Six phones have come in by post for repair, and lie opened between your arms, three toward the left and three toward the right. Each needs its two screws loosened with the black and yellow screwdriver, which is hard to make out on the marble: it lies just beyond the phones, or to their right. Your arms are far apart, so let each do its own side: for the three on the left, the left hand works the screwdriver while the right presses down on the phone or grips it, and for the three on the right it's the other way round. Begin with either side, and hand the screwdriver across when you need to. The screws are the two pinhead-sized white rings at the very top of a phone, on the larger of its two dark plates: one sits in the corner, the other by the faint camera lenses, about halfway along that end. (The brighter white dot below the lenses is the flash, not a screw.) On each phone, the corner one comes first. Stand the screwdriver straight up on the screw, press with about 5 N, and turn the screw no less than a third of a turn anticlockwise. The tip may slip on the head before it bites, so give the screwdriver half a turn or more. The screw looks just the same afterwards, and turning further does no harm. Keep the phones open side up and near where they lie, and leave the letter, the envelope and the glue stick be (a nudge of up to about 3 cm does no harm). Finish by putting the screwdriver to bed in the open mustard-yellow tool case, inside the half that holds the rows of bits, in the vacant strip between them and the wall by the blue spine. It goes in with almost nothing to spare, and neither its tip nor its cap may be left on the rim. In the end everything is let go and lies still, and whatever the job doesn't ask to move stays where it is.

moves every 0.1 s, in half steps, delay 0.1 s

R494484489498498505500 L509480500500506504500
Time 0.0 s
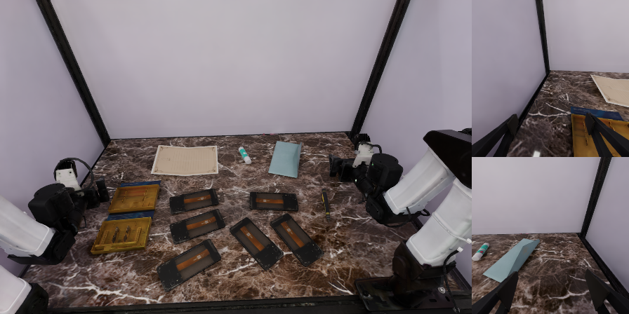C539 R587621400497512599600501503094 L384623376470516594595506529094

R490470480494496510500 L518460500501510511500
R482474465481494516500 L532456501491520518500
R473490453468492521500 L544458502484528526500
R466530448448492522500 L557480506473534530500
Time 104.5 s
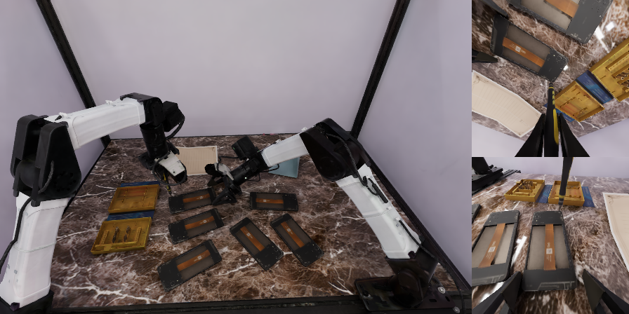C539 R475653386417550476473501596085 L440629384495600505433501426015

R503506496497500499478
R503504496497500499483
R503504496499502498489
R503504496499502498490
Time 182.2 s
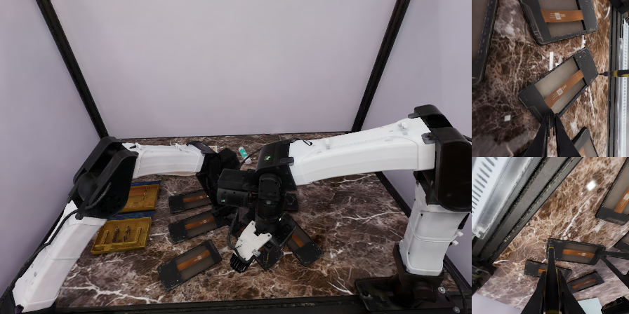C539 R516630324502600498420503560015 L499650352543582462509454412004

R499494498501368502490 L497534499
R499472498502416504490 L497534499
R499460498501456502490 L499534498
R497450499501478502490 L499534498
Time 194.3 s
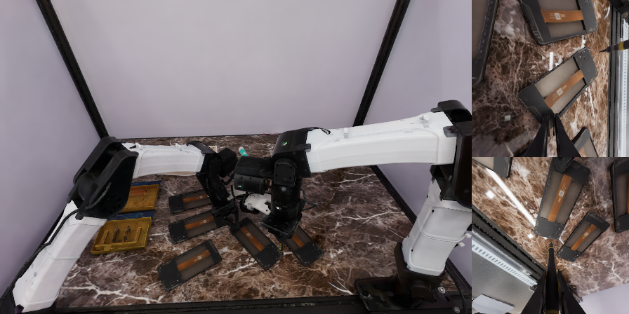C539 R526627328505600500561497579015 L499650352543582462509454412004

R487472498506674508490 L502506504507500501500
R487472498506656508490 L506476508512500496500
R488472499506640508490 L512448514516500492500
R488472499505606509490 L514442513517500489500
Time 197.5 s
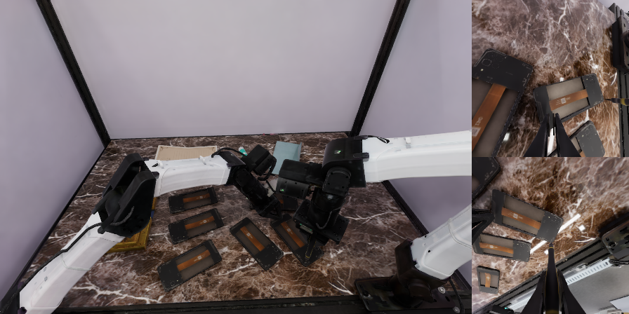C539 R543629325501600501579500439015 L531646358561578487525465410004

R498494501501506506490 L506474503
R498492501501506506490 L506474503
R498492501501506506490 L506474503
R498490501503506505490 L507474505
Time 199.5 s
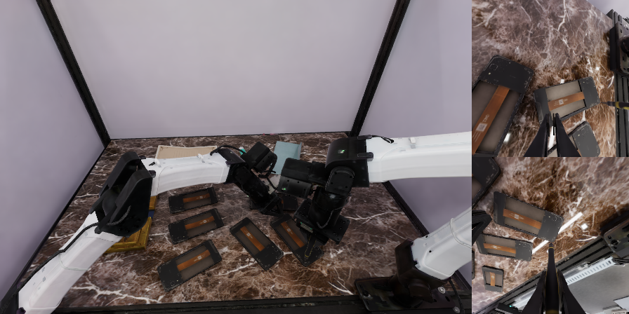C539 R543628325499600502577502437015 L532643358562578490527466410004

L500504500
L500504500
L500504500
L499504498
L499506498
L499508498
L499508498
R498500501 L496512497497500504500
R496502502 L496520497
R495504503499500498490 L495528496496500505500
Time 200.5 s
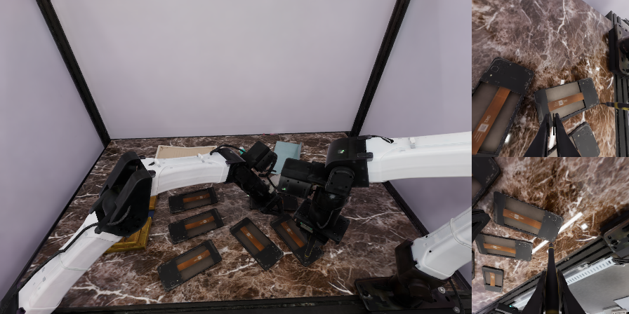C539 R543628325499600502577502437015 L532642359563577490527467410004

R493504504 L493538495495500507500
R493504504 L492548493493500508500
R495502503500500500490 L492556493492500511500
R495498503 L490556494492500511500
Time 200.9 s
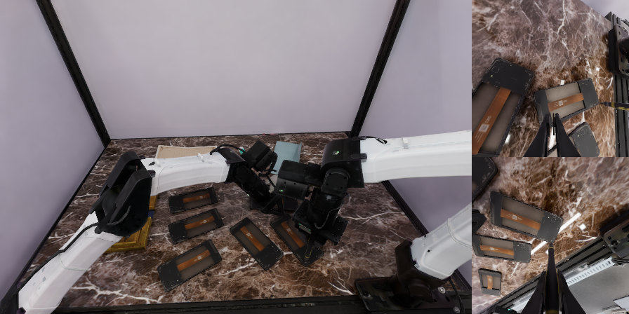C539 R543630325501600501577500437015 L532642359563577490527467410004

R495500503 L489556492492500511500
R495500503500500500490 L487554489492500511500
R496502502 L487552489492500511500
R496504502499500498490 L486556489492500511500
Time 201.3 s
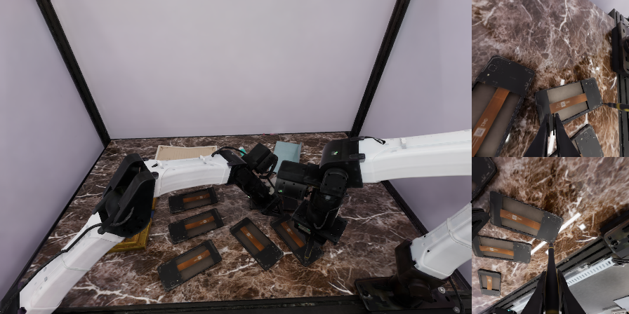C539 R543630325502600501577499437015 L532644359562578490527466410004

R498504501 L485560488490500512500
R498504501 L485562488490502512500
L485562488490502512500
L485560488492502511500
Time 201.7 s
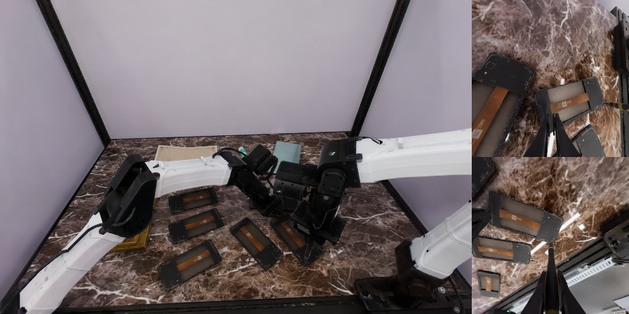C539 R542630325502600500577499437015 L532646359561578489527466410004

L486550489492500511500
L487542489493500508500
L487542489493500508500
L487542489493500508500
L487542489493502508500
L487540489493502508500
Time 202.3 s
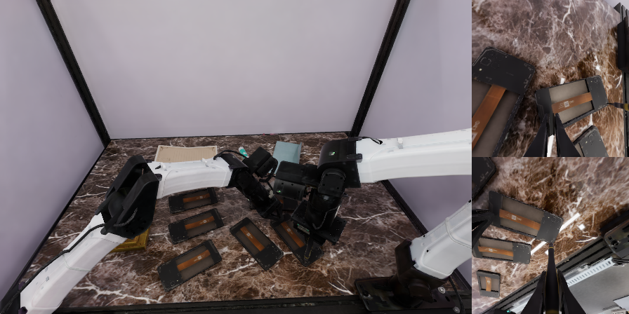C539 R542630325502600500577499437015 L532648358560579488528465410004

L488538490493502508500
L489526492495500507500
L489526492497500506500
L489526492497500506500
L489526492497500506500
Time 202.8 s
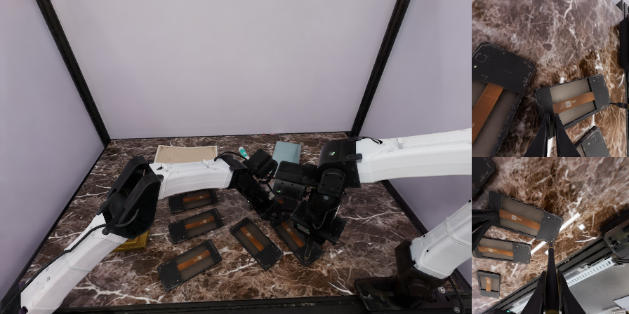C539 R542630325502600500577498437015 L532650358560579487528465411004

L489526492497500508500
L489526492497500508500
L489524492497500508500
L489524492497500508500
L490524494497500508500
L490524494497500508500
L490524494497500508500
L490522494497500508500
L490524494497500508500
L490522494497500508500
L490524494497500508500
L490522494497500508500
R502506499 L489528492497500508500
R501510502 L489532492496500509500
R503510501 L489532492496500509500
R502512499 L489532492496500509500
R502512499499452498490 L489532492496500509500
R501512502498406496490 L489532492496500509500
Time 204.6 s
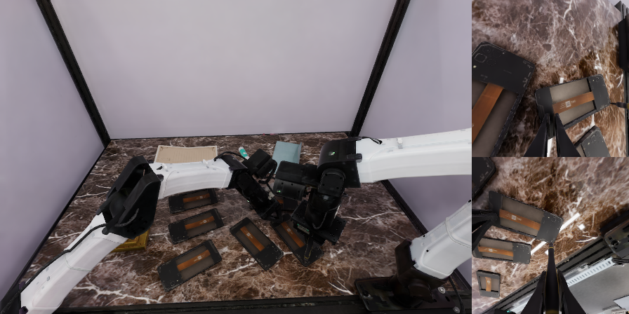C539 R542630325502600500578498438015 L532650358560579487527464411004

R501512502496364497490 L489532492496500509500
R498512501497342499490 L489532492496500509500
R498512501497332499490 L489532492496500509500
R498512501497328499490 L489532492496500509500
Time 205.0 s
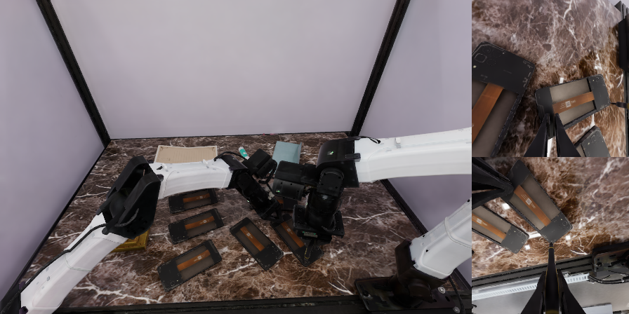C539 R543630325502600500599498489015 L532650358560579487527464411004

R498512501497324499490 L489532492496500509500
R498512501497322499490 L489532492496500509500
R497512499498322501490 L489532492496500509500
R496512500498322501490 L489532492496500509500
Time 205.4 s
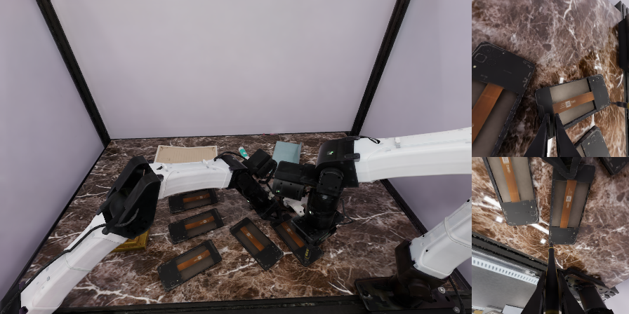C539 R543630325502600500577499564015 L532650358560579487527464411004

R496512500498322501490 L489532492496500509500
R495512498498322501490 L489532492496500509500
R496512497498320501490 L489532492496500509500
R496512497498320501490 L489532492496500509500
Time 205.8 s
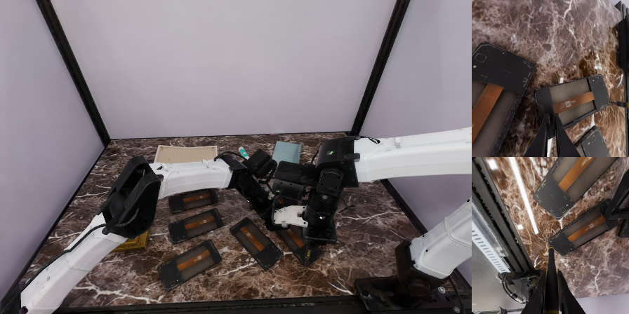C539 R543630326502600499506501600015 L532650358560579487527464411004

R496512497497320499490 L489532492496500509500
R496512497498320501490 L489532492496500509500
R498512496496320500490 L489532492496500509500
R498512496496320500490 L489532492496500509500
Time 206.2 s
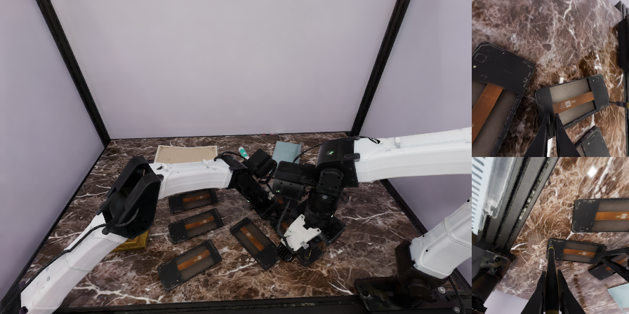C539 R543630326502600498431503573015 L532650358560579487527464411004

R498492496499366503490 L489532492496500509500
R498474496500414504490 L489532492496500509500
R498460496501454502490 L489532492496500509500
R496446497501476502490 L489532492496500509500
